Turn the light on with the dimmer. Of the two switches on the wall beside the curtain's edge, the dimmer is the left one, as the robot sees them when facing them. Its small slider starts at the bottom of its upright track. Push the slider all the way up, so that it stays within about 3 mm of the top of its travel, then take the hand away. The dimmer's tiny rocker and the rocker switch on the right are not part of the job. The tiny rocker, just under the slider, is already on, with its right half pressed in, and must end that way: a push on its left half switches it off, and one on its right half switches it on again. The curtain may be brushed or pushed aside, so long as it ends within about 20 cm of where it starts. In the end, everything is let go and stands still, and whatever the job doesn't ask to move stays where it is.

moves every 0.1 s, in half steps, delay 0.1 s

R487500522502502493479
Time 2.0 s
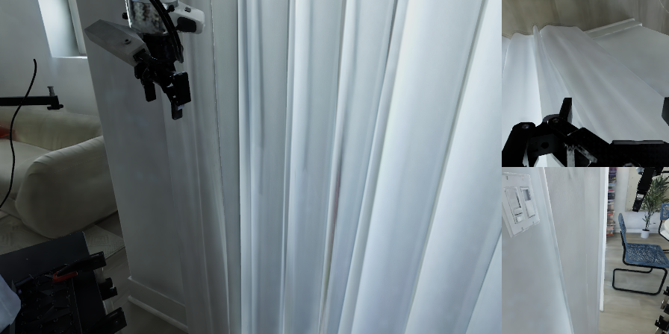C524 R450538413488594531428471563084e362449325

R473498544506504487479
R459496568510508479460
R447492581513510476469
R444490578514510476478
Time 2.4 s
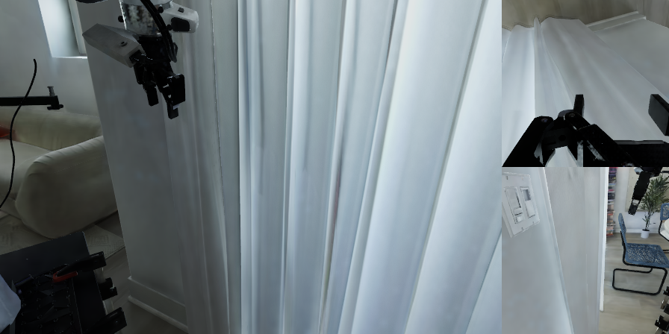C524 R447539420494594532427474563059e361450324

R443488576514512476466
R447486575516512475475
R450486574514512476482
R451484576514512476470
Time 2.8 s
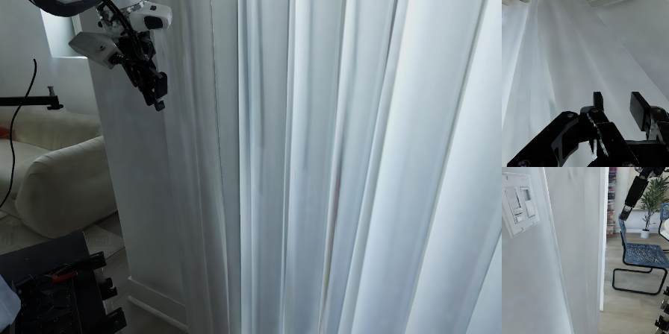C524 R440537433507592538426480565025e356451323

R454482579514512476478
R458482577514510476479
R461480578514510476488
R463480580514510476500
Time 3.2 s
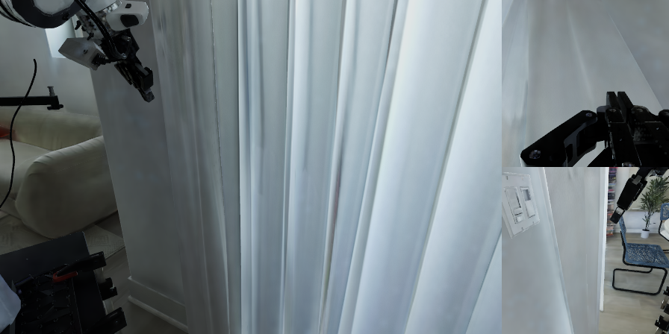C524 R432535445521588543427485567001e352452324

R471480577512512474500
R478478580512512474500
R484476585510512475500
R485472587510510475500
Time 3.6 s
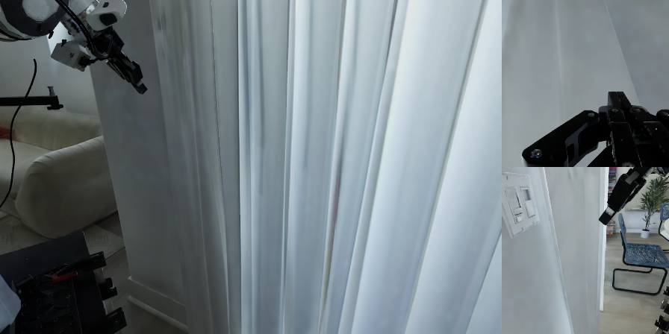C524 R426532456533582547429489569000e348453328

R490464593511510477500
R493458596513510476500
R496454593513510476500
R500448598512510474500
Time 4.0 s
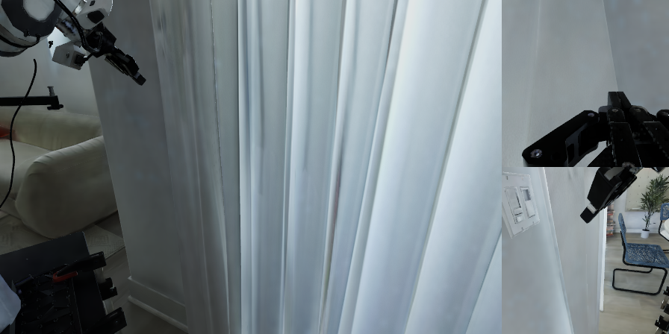C524 R422527469546574550431494572000e341454337

R502440599512510474500
R509438588513510476500
R514438574511510477500
R513454546506508483500
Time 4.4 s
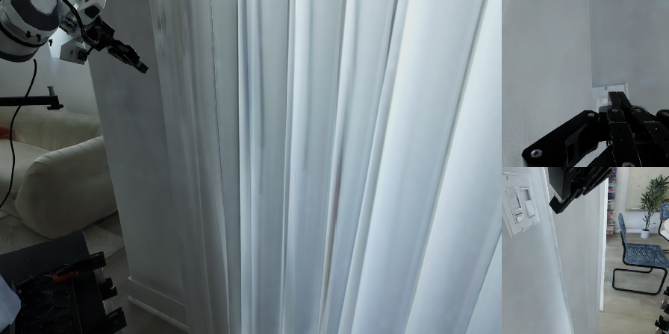C524 R421521482555565552433498575000e336457348

R512470526504504488500
R509482512502504493500
R507488506
R505490507
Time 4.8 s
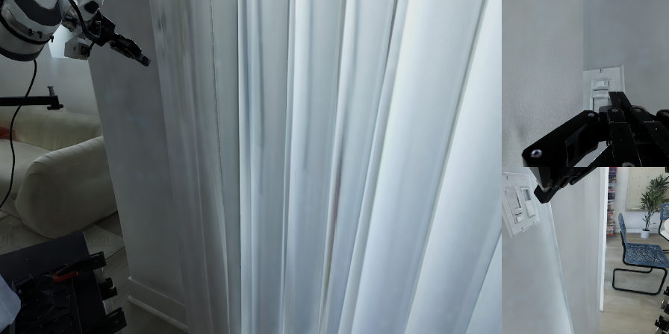C524 R422517486559562552435499576000e333458352

R505492507
R504492505
R503494501
hold
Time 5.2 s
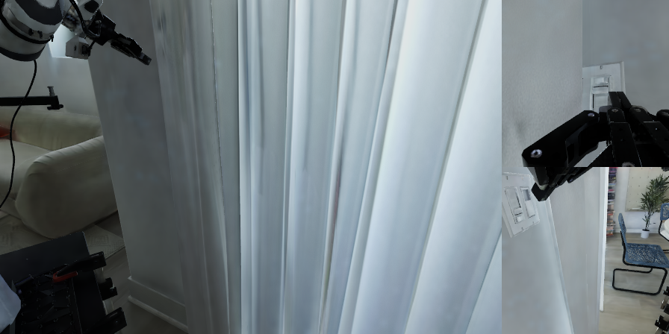C524 R423516486561561552435500576000e332459353

hold
hold
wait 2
R513514506
R528526511
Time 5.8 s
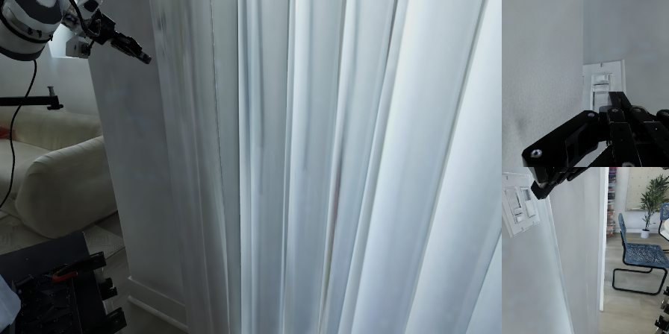C524 R423516486561560551436500576000e332459354

R546542521
R557554534
R544544533503494503500
R542542538504494505500
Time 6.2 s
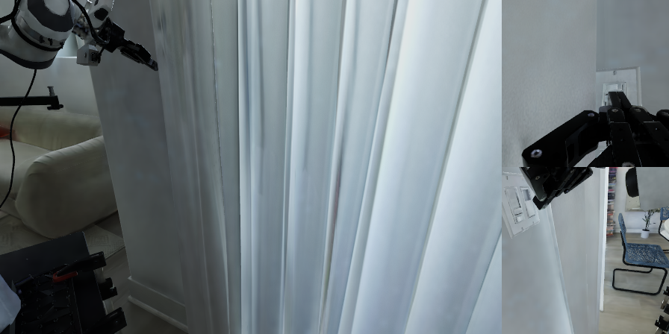C524 R430522487564560548438503578000e333460360

R540540539507492506500
R534534541507494506500
R529526538506494504500
R518512532506494504500
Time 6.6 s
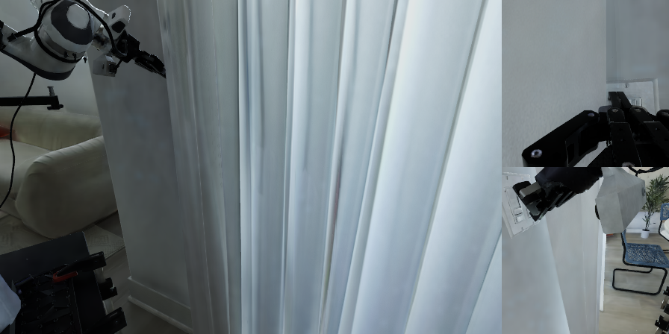C524 R437528491563560548438503578000e337459368

R508504529506494504500
R501498525506494504500
R496498523506494504500
R494496519506492504500
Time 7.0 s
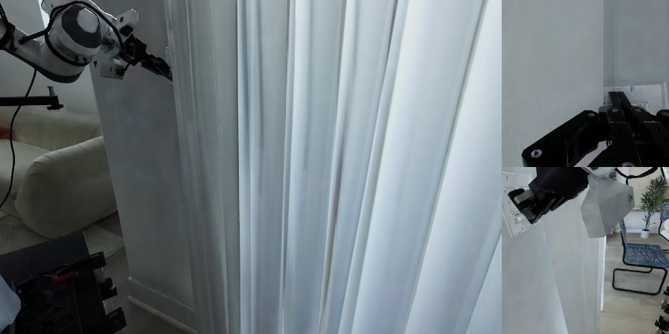C524 R440530493564560548438503578000e340460372

R495496517506494504500
R495494515506494504500
R495494515506494504500
R494492513504494505500
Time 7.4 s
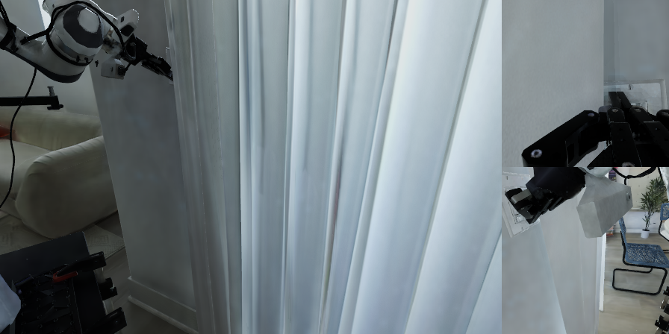C524 R440530494563560549438503578000e340460373

R494490513504494505500
R493486511504494505500
R495482508504494505500
R495476508504494505500
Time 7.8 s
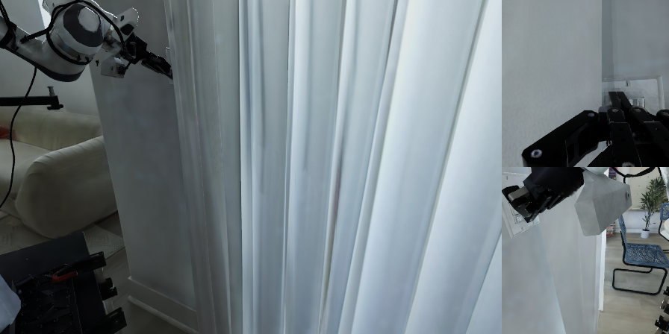C524 R440529495563560549437502578000e340460373

R496472506502494506500
R493468505502494506500
R491466505501494504500
R491466505500494504500
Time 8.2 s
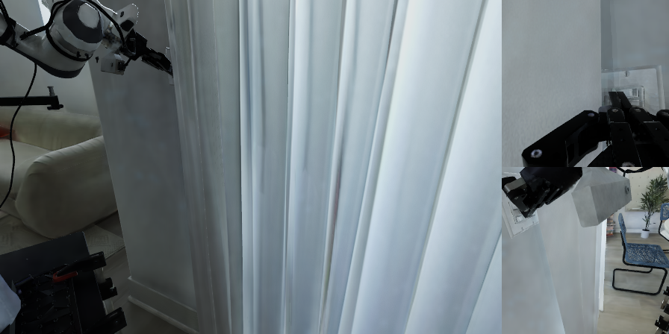C524 R440526495563559550438501578000e341459372

R493466505500492504500
R493468505500492504500
R493470505500492504500
R492478503500492504500
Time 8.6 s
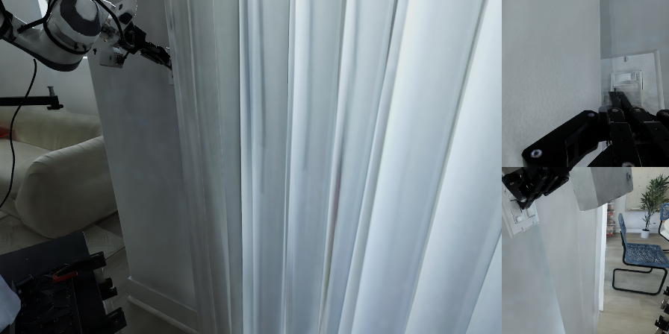C524 R440521495563559550438501578000e341458370

R492482503500492504500
R491482499500492504500
R490482497501492502500
R487482494501494502500
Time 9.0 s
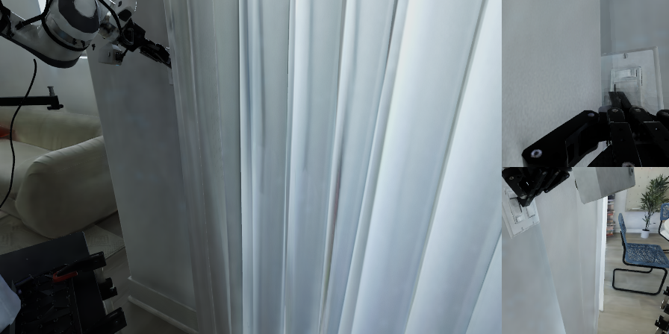C524 R440520494563560549438501578000e341458369

R486482490501494502500
R484484487501494502500
R486490484499494503500
R488498485499494503500
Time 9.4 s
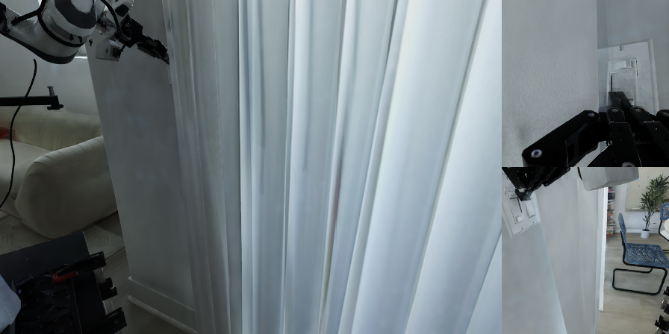C524 R438517494562559551437500578000e341457367

R493504488
R494506489
R497506491
R495504491
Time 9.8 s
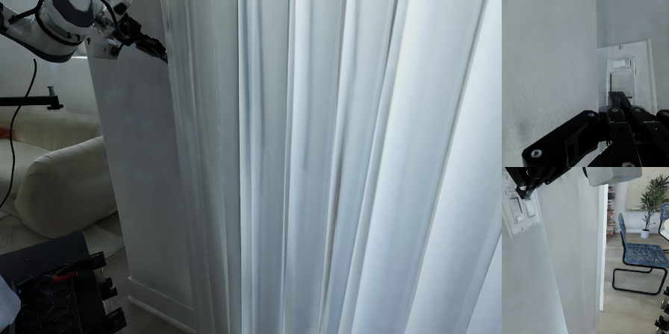C524 R438517493562559551437500577000e341457365

R495504493
R495504498
R496504501
hold
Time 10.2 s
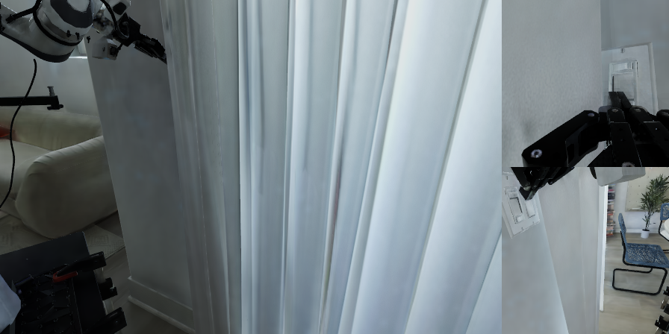C524 R437517492561560551436501577000e341456364

hold
hold
R501496502
R501496502
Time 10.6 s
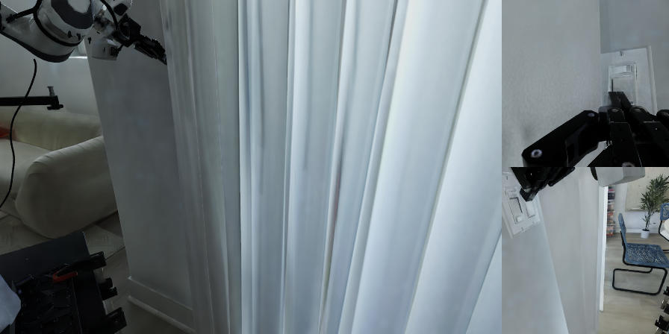C524 R437518492560561551435500576000e342456364

hold
hold
hold
hold
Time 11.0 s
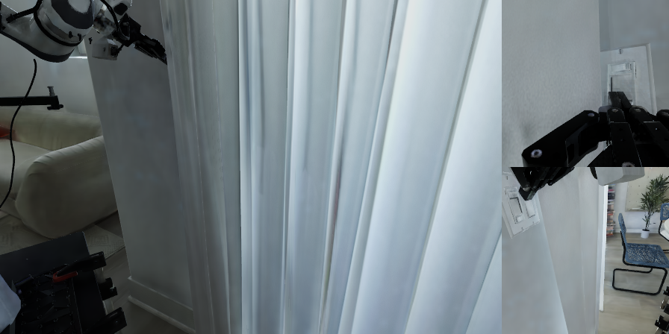C524 R437517492560560552435500576000e342456363

R487488488
R473478474
R453462458499502498525
R437450444497502499525
R432442436497504497540
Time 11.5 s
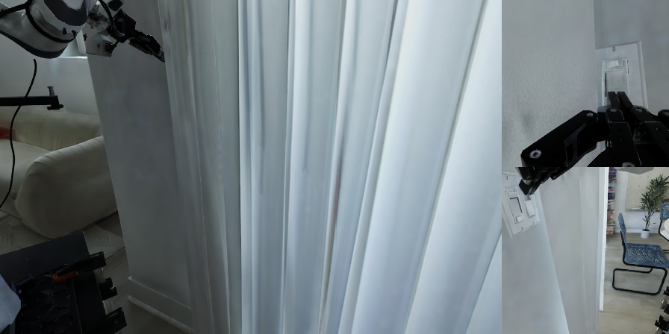C524 R433514491559561554434498575006e340455358

R430438432496506495540
R442446436496506495540
R455454442496508495540
R475470456496508495540
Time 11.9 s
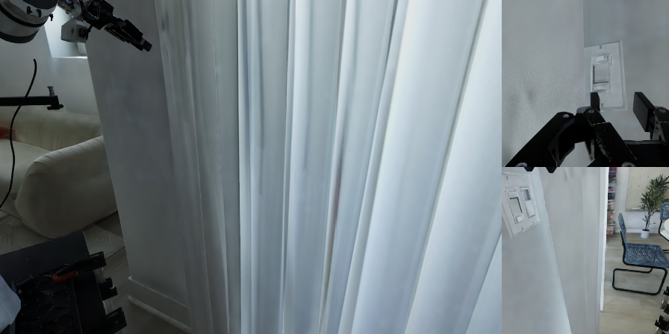C524 R422506484558561554433498574040e334457347

R492484467496508495540
R502494476497506497532
R506498481497506497523
R505498483497506499515
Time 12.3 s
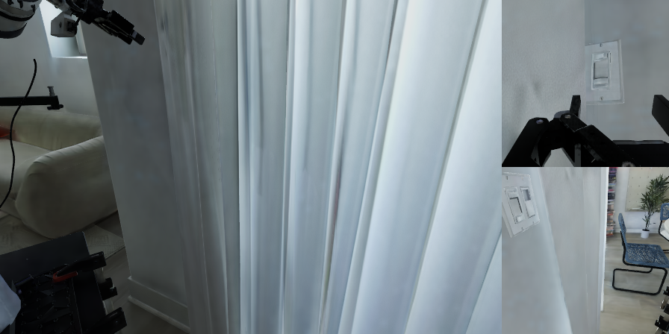C524 R420504481559560553434499575074e331459343

R503496486497504499506
R502494489
R501496491
R498498494
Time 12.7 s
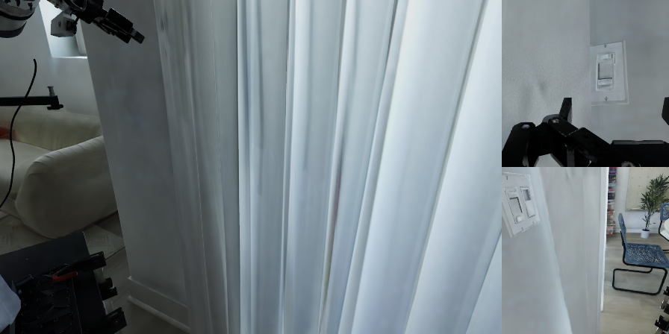C524 R420503480560561552435499576084e330460342

R499500498
hold
hold
hold
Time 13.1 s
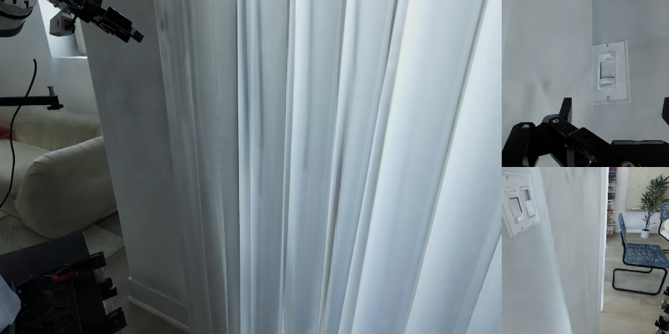C524 R420503479561560552435500576084e329460342

hold
hold
hold
hold
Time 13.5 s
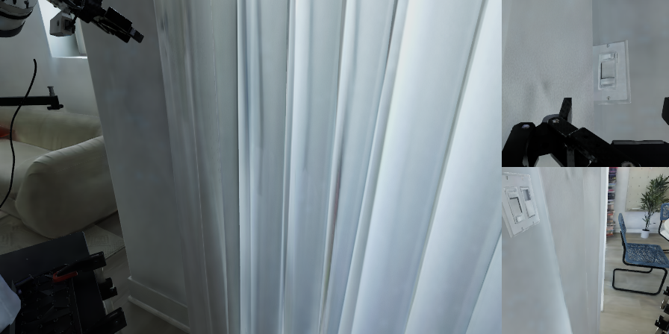C524 R420503479561561551435500576084e329460342

hold
hold
hold
hold
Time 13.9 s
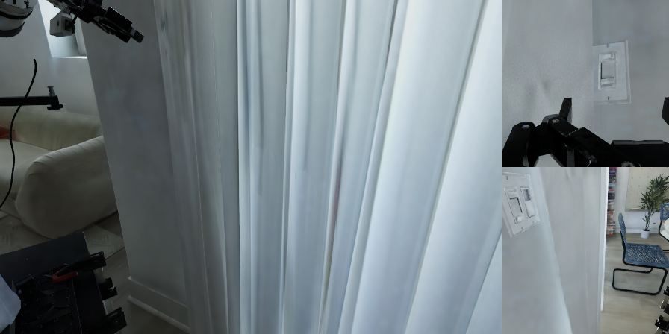C524 R420503479561561551435500576084e329460342

hold
hold
hold
hold
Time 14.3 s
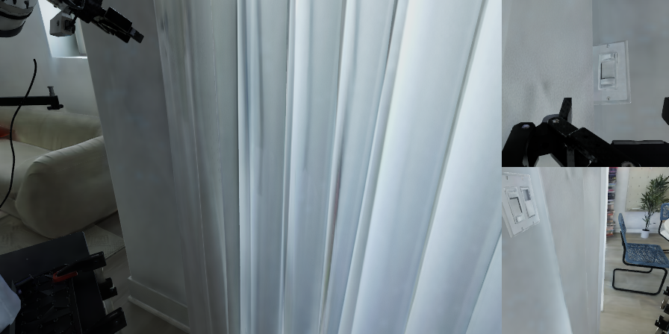C524 R420503479561561551435500576084e329460342

done
